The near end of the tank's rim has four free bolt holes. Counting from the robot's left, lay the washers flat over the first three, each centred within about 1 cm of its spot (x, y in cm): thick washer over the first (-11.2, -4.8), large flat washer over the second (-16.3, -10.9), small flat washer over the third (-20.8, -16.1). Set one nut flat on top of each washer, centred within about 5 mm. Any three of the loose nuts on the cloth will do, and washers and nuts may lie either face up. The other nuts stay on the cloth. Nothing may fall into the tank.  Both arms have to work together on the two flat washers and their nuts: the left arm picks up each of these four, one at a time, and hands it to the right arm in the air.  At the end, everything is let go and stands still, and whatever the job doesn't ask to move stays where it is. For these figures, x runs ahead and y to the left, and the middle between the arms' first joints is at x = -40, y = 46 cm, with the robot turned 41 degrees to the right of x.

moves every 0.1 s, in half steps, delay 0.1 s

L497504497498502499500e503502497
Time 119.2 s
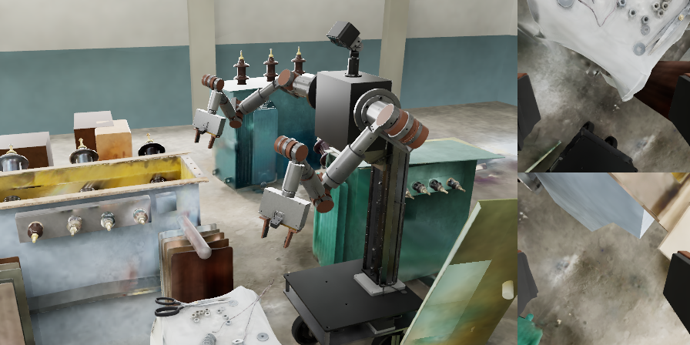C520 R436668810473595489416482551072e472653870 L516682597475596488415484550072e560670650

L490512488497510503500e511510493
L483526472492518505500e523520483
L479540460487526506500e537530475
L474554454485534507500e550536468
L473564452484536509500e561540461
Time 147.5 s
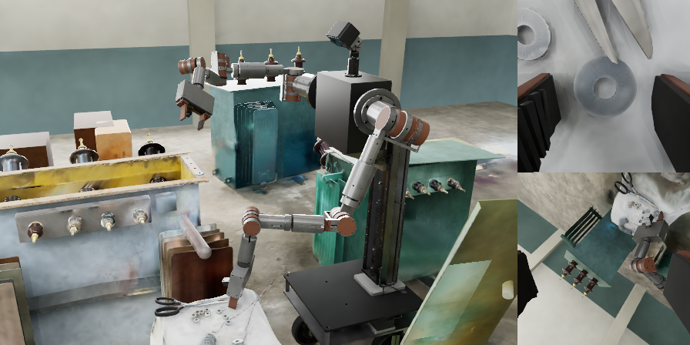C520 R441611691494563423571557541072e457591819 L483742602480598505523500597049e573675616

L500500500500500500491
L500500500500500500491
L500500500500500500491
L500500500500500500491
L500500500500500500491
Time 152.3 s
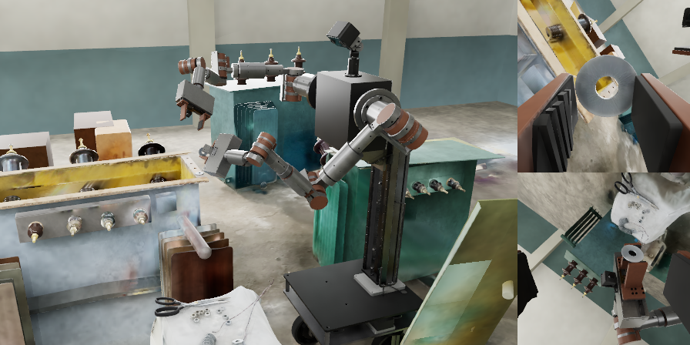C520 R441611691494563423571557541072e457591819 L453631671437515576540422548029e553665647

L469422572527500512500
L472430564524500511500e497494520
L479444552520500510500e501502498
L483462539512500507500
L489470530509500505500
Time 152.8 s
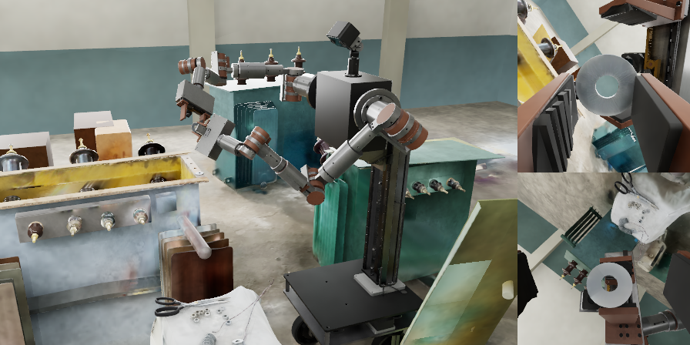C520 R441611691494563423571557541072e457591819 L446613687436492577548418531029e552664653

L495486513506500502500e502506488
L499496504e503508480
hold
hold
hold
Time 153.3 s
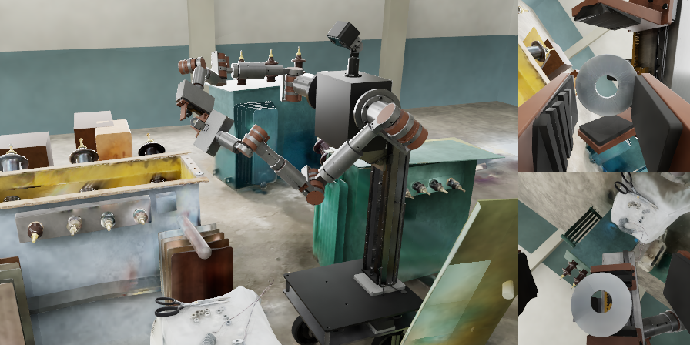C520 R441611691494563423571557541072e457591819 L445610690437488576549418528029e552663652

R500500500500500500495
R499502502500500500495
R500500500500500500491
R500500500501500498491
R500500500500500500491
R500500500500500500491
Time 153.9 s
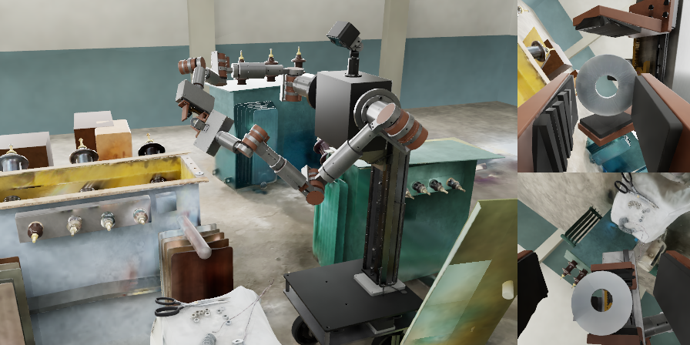C520 R441611691495563422571557541059e457591819 L445610690437488576549418528029e552663652

R500500500500500500491
R500500500500500500491
R500502500500500500491
R500500500500500500491
R500500500500500500491
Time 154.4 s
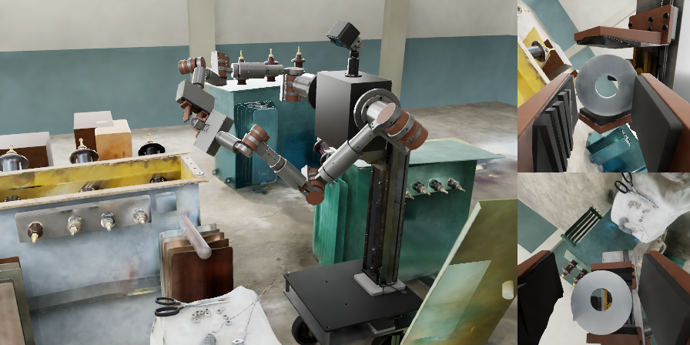C520 R441611691495563422571557541042e457591819 L445610690437488576549418528029e552663652

R500500500500500500491
R500500500500500500491
R500500500500500500491
R500500500500500500491
R500500500500500500491
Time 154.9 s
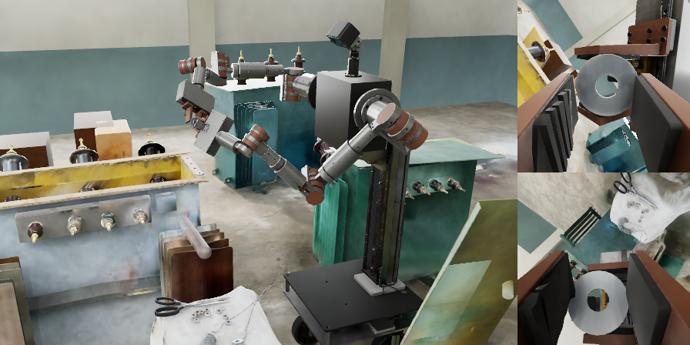C520 R441611691495563423571557541030e457591819 L445610690437488576549418528029e552663652

R500500500500500500495
R500500500500500500495
R500500500500500500495
R500500500500500500506
hold
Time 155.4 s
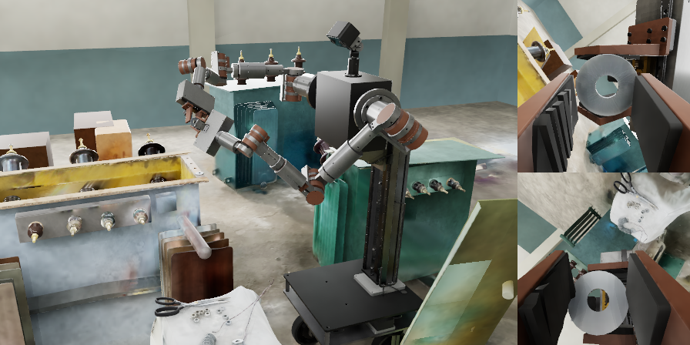C520 R441611691495563423571557541029e457591819 L445610690437488576549418528029e552663652

hold
L500500500500500500527
L500500500500498500527
L500500500500500500510
hold
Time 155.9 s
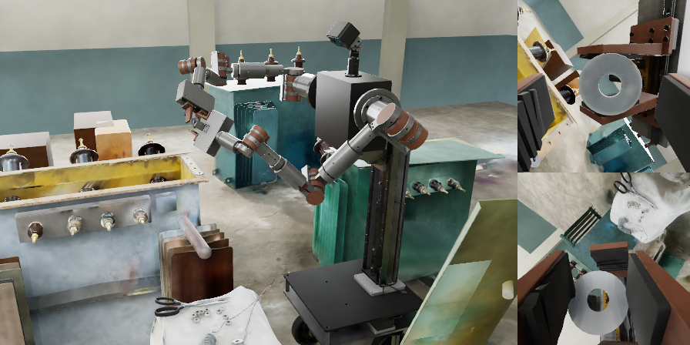C520 R441611691495563423571557541029e457591819 L445610690436489576549418528056e552664653

hold
hold
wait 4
R500510506503498503500e499502502
R502540522512494513500e497508509
R505578544524488528500e492514521
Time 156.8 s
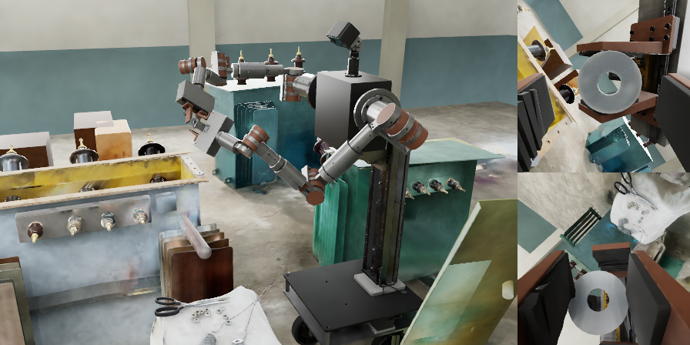C520 R442613692494564424569558543029e457592820 L445611690437489577549417528056e552664652

R504610570534482540500e491520531
R499628596543478550500e490526539
R492634614548474554500e490530545
R486630629551470557500e489532552
R486616636550470559500e491532554
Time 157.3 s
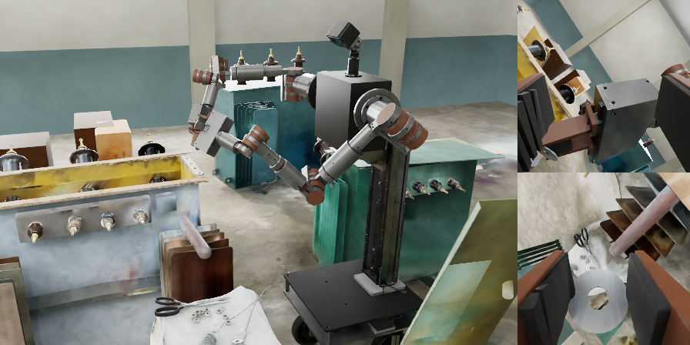C520 R441643715474582448530558576029e455598829 L445611690437489577549417528056e552664652

R486598640550468561500e494532557
R488576636549468559500e496530556
R492554625542470554500e499528555
R498534608536472547500e500524551
R505520589530476539500e501520543
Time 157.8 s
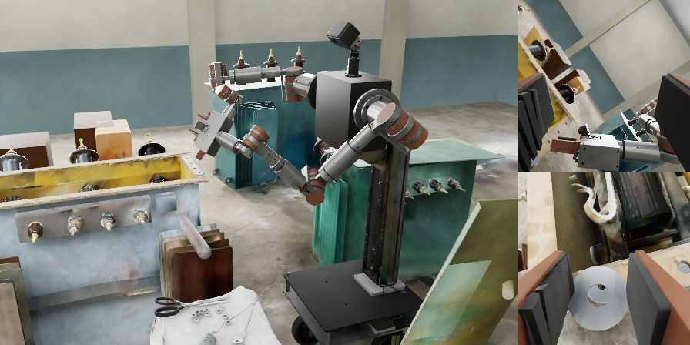C520 R438664750441575471481522596029e453605843 L445611690437489577549417528056e552664652

R510508570522482532500e502516535
R508502552515486523500e503512527
R506500530508492514500e502506518
R502502511e500502504
hold
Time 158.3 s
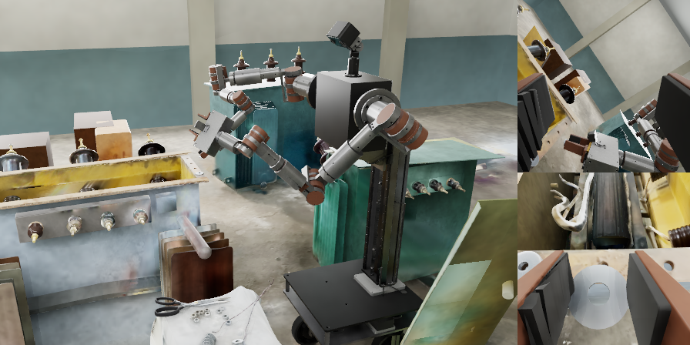C520 R439665765428565474466501594029e454608851 L445611690437489577549417528056e552664652

hold
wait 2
L496516500498498495500e502502501
L481556495494498483500e501502492
L464612487487496465500e499502478
L458664469481492448500e500502466
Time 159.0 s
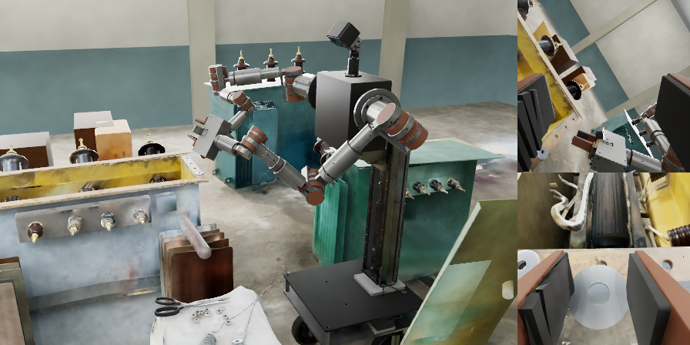C520 R439666765428564474466500594029e454608851 L442619689435497576540414532056e552664651

L462706447475486435500e499502457
L473738417472478427500e501502451
L494754385467470422500e501500447
L522756350464462418500e502498443
L550740320459456421500e503496441
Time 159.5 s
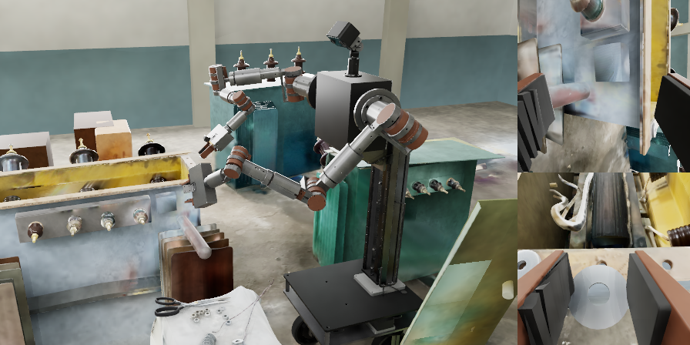C520 R439666765428564474466500594029e454608851 L437679667440558555473420554056e552664639

L577714298455450426500e505496442
L596678288454448436500e506496445
L605636294454450445500e506494449
L605598309457454454500e506492455
L592562338461462466500e505494463
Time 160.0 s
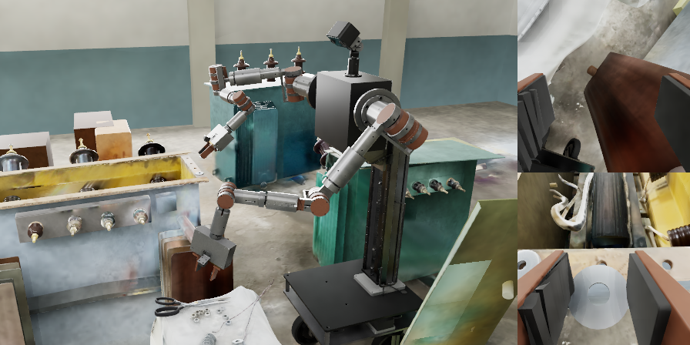C520 R439666765428564474466500594029e454608851 L460728614477597501414479546056e553663625

L572536382470472476500e505496474
L545518431481484487500e502496484
L516506474493494495500e500498494
L502500494
hold
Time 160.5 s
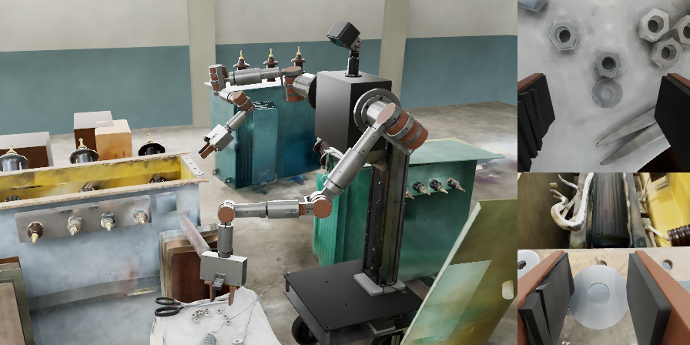C520 R439666765428564474466500594029e454608851 L473735593494598480405501532056e554662620

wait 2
R498500499 L500502500500500500495
R498502499 L500502500500500500495
R496502499 L500502500500500500491
R496502499 L500504500500500500491
R496502499e499482497 L500502500500500500491
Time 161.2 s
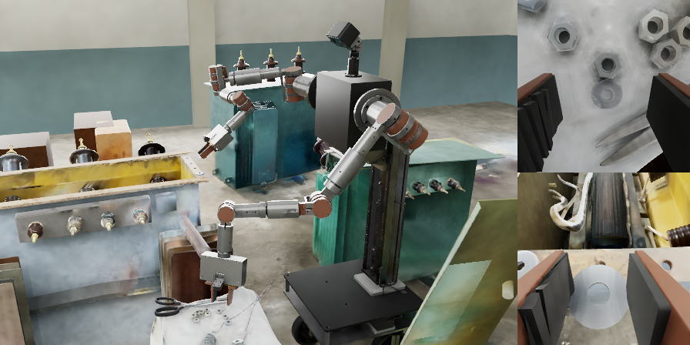C520 R439666765428564474466500594029e454608851 L473735593494598480405501531046e554662620

R494502498e498478495 L500502500500500500491
R494500498 L499502502500500500494
R496502499 L501504503
R496502499
R494502498
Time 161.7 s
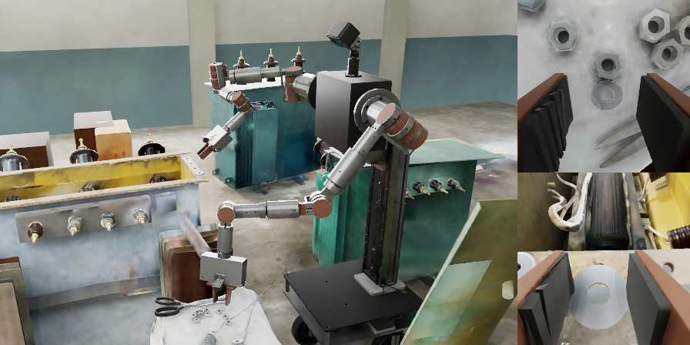C520 R438667765428564474466500594029e454606850 L473735593494598480405501532035e554662620

R494504498e499484497 L500504500
R496504499e500482496
R494500498
R494502498 L500504500
R496502499 L500504500
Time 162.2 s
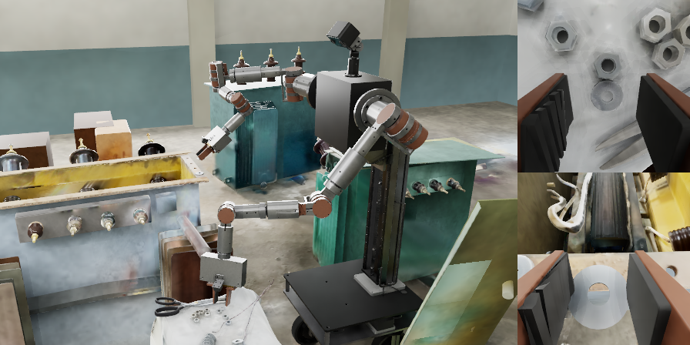C520 R437667764428564474466500594029e453604850 L473736593494598480405501532035e554662620

R496502499
R494502498 L500504500
R494502498e499484497 L500504500
R496502499e500480496 L500504500
R494500498
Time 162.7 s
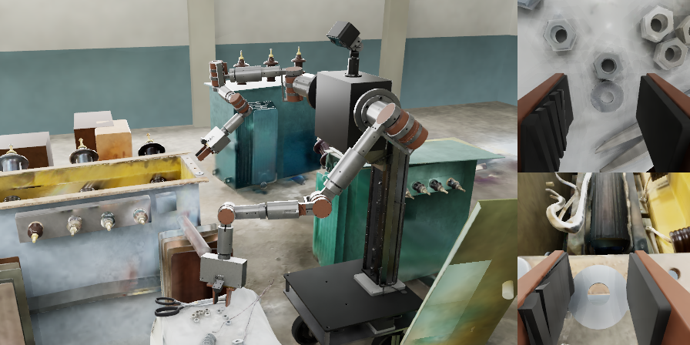C520 R436668764428565474466500594029e453603850 L473737593494598480405500531035e554662620

R494502498 L499504502
R496502499
R496502499 L502504501
R496502499
R496502499 L500504500
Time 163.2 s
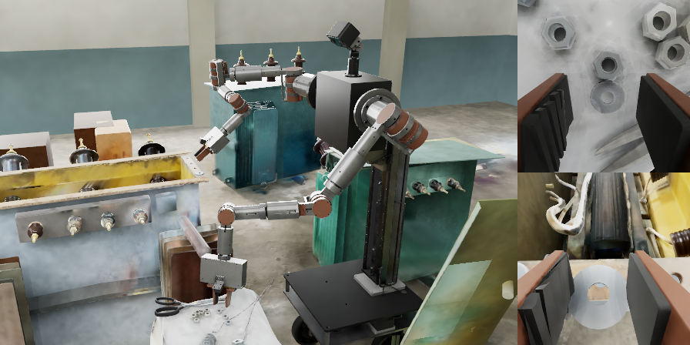C520 R435668763428564474467500594029e453602849 L473737593494598480405501531035e554662620

R494504498e500486496
R494504498e500484496 L500502500
R494500498 L500504500
R496502499 L500504500
R496502499 L500504500
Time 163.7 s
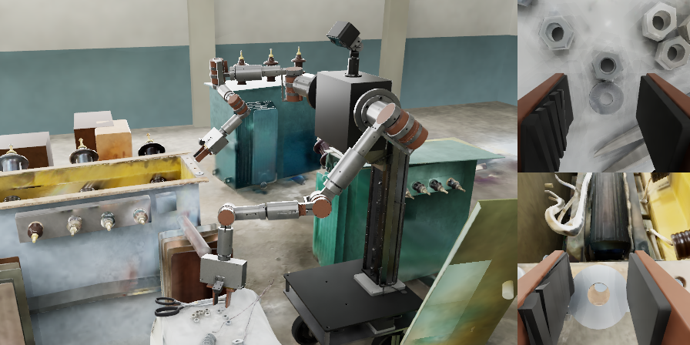C520 R433669763428564474466500594029e453600849 L473738593494598480405500531035e554662620

R496502499
R496502499 L502504501
R494502498
R494502498e499488497 L500502500
R496504499e500486496 L500504500
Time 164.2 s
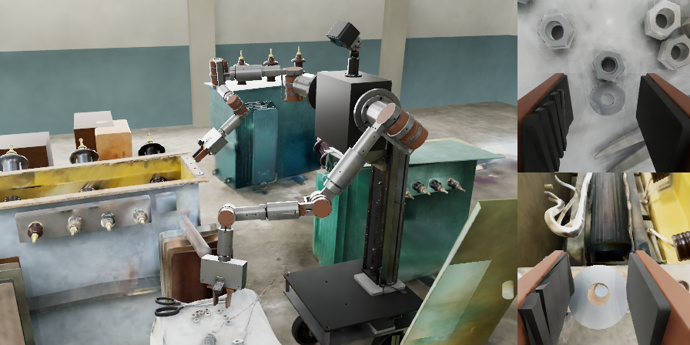C520 R432670763428564474466500594029e453600849 L473738593494598480405500531035e554662620

R494502498 L500504500
R494502498
R496502499 L500504500
R496502499
R496502499
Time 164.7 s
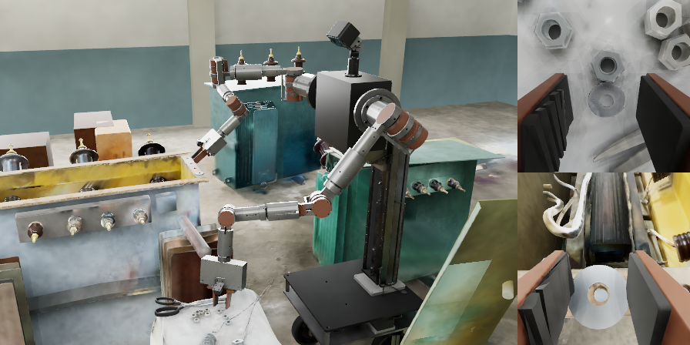C520 R431670762428564474467500594030e453599848 L473739593494598480405500531035e554662620

R496502499 L500504500
R496504499 L500504500
R494504498 L499502502
R496502499e501488498 L500504500
R497502501e501488498
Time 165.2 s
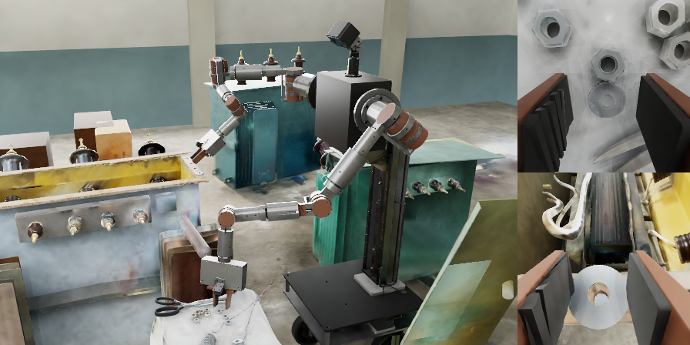C520 R430671762428564474466500594030e453599848 L473739593494598480405500531035e554662621

R498502499 L500502500
R498504499 L499504502
R498504499 L500504500
R498506499 L500502500
R498506499 L500502500
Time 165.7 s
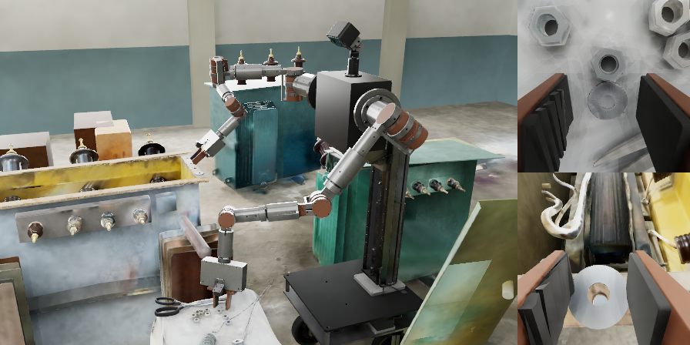C520 R430672762428564474466500594030e453598847 L473740593494598480405500531035e554662621

R498506499 L500504500
R498504499
R498504499
R498504499 L500502500
R498506499 L500504500
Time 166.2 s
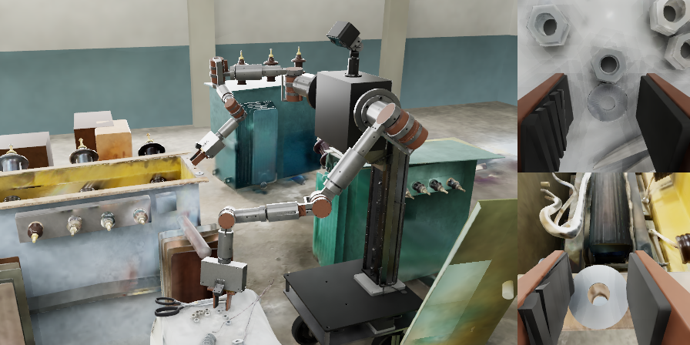C520 R430673762428564474466500594030e453598847 L473741593494598480405500531035e554662621

R498506499
R498506499e500490496 L500502500
R498504499e500490496 L500504500
R498502499
R498504499
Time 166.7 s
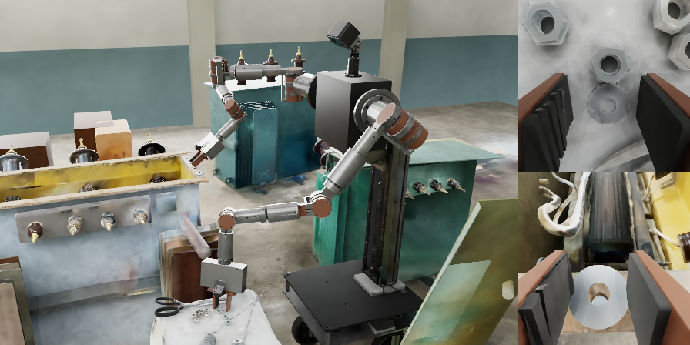C520 R429674762428564474466500594030e453598846 L473741593494598480405500531035e554662621

R498506499 L500502500
R498504499
hold
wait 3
L498502499
L497504501
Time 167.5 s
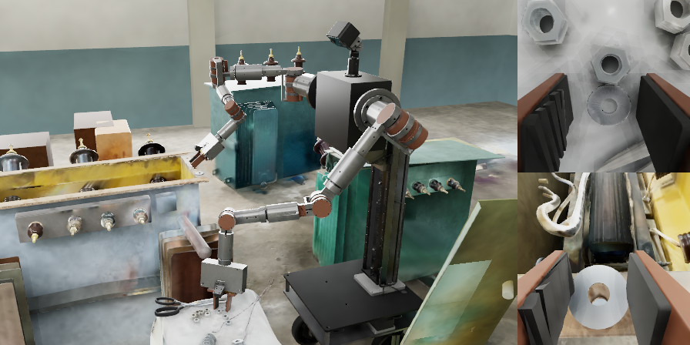C520 R429675761428564474466500594030e453598846 L473742593494598480405500531035e554662621

L498504499
hold
hold
L500500500500500500495
L500500500500500500495
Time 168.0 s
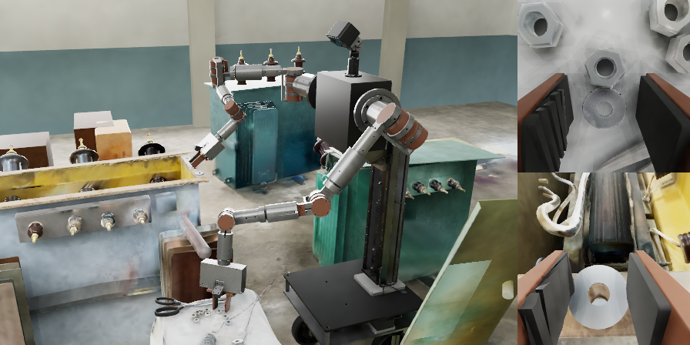C520 R429675761428564474466500594030e453598846 L473742593494598480405500531035e553661621

L498500499500500500491
L500500500500500500491
L500500500500500500491
L500502500500500500491
L499500502500500500491
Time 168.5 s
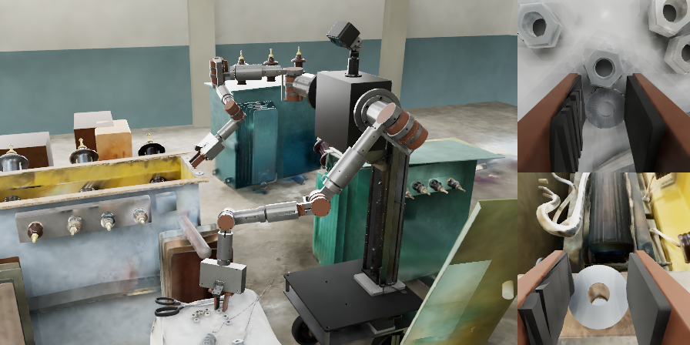C520 R429675761428564474466500594030e453598846 L473742593493598480405500531021e553661621

L500500500500500500495
L500500500500500500495
L500500500500500500495
L500500500500500500506
hold
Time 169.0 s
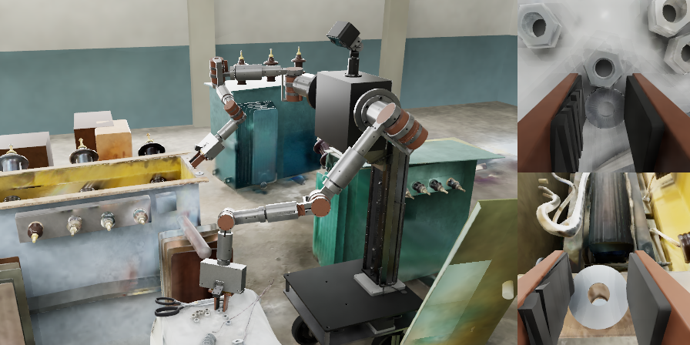C520 R429675761428564474466500594030e453598846 L473742593494598480405500531021e553661621

hold
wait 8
R500504500
R500508500
R502506501501500498517
R500502500501500498517
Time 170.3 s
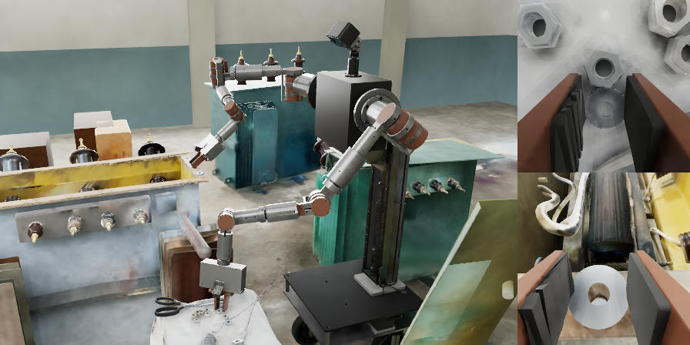C520 R429676761428565474466500594035e453599846 L473742593494598480405500531021e553661621

R500500500500500500506
hold
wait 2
R500492500500500500510 L499488502
R501486498500500500510 L499474504
R500476494 L497458509502502505500
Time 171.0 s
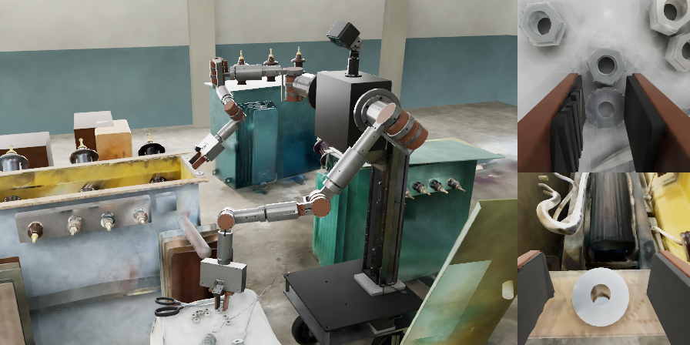C520 R429675761429565474466500594055e453598846 L473740593494598480405501531021e554662621

R501468492497502497500 L493446512504506508500
R502460484488506487500 L492436522505510515500
R504454478482510479500 L488424532509514522500
R502450473479512475500 L489426536510516525500
R504452467478514473500 L488426538510516525500
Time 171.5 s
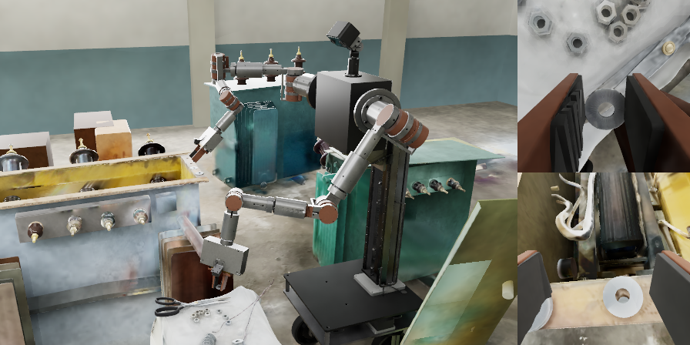C520 R431666757435571472472513595056e453594848 L470724600479597486409486540021e560668621

R504452465478514473500 L487428540511514523500
R504452461478514473500 L487428542509514522500
R505452457478514473500 L485428546508516524500
R507452453478514473500 L484428548510516525500
R507452452478514473500 L484428548511516523500
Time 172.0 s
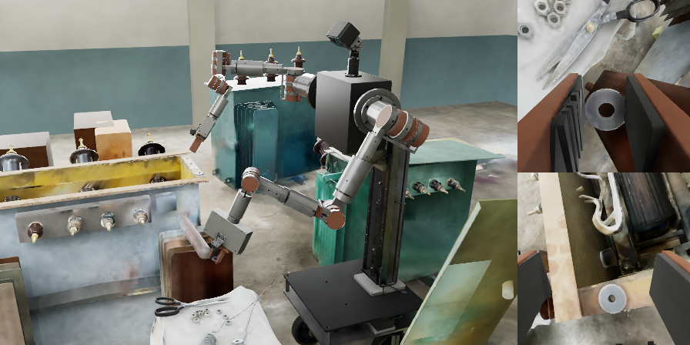C520 R432654747451579464491536593056e454591849 L466704611457590499422463550021e566673622

R508452450478512473500 L484430548511516523500
R509452448480512473500 L484430548510514525500
R509454448480514473500 L486432548508514524500
R511454442478514473500 L485432552508516524500
R511454442478512473500 L483432551511516523500
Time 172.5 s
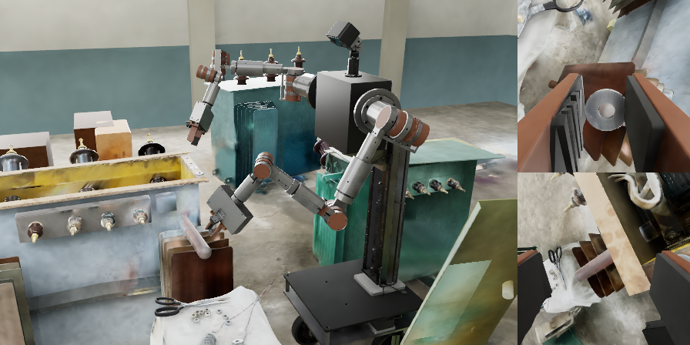C520 R434641733467582453514554583056e454591844 L462685625439578515440443556021e567674624

R512454440478512473500 L485432552511516523500
R510454438479514471500 L485430552508516524500
R513454437479512471500 L484432554509516522500
R514454435478512473500 L482432553511516523500
R512454434480514473500 L482430553510514525500
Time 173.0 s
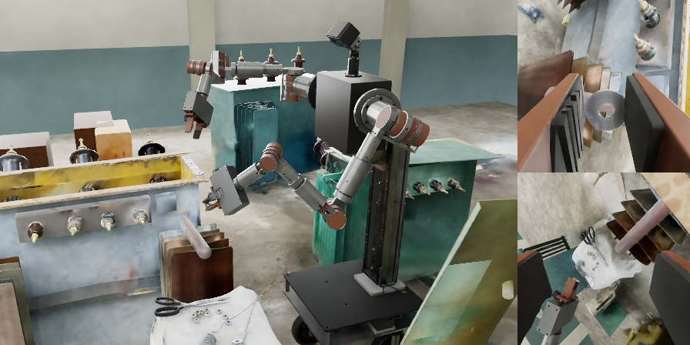C520 R437628717481578440539562568056e454593835 L458668639428561532463427558021e567675627

R513454432480512473500 L484432554510514525500
R514454433478512473500 L486436555509516522500
R515454431479514471500 L484434554509516522500
R512462440483510477500 L487444546508514520500
R509466446484508479500 L488452543508512518500
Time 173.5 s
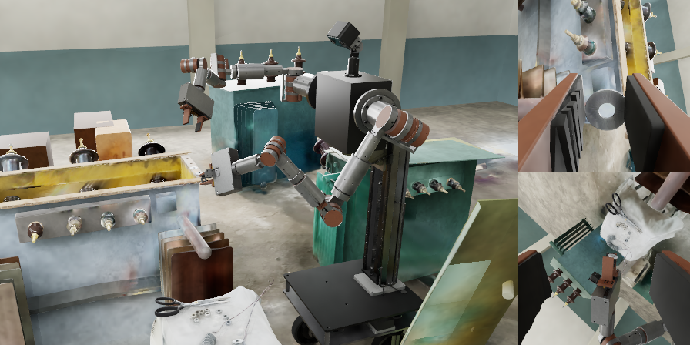C520 R440617701491569428561561551056e456594825 L454651652422543546487417555021e565674630

R508476460488508485500 L491464531506508513500
R507482470491506490500 L494474521504506508500
R504492484496502494500 L496486511502504505500
L499496502
hold
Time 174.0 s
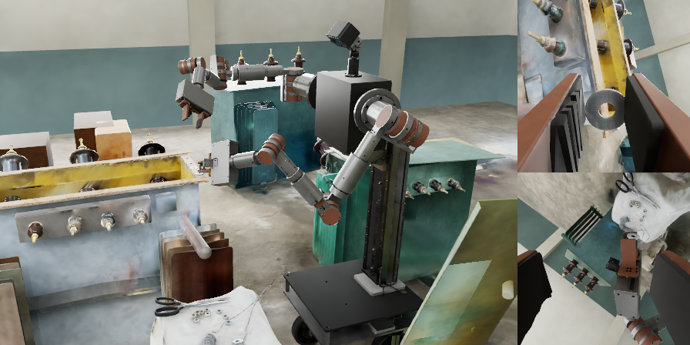C520 R441611691495562422571557541056e457595818 L451642660422532554500414551021e563673632

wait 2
L497488509500502504500
L494476521504506508500
L489462534506510513500
L486450544506512517500
L485438556509514522500
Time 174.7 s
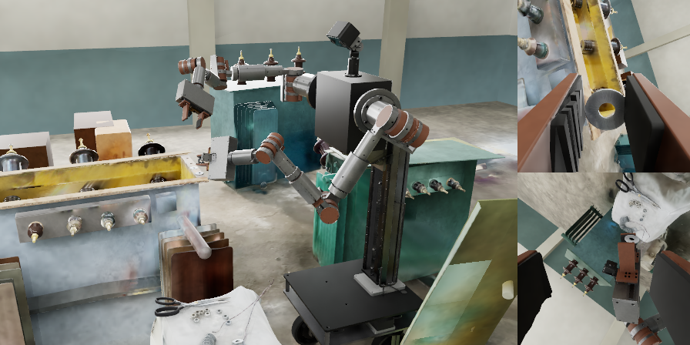C520 R441611691495562422571557541056e457595818 L450638664422526558507413549021e562672633

L483426564511518528500e483486494
L481424568511518528500e479480488
L483428564510518525500
L485436558511516523500
L486444548509514521500
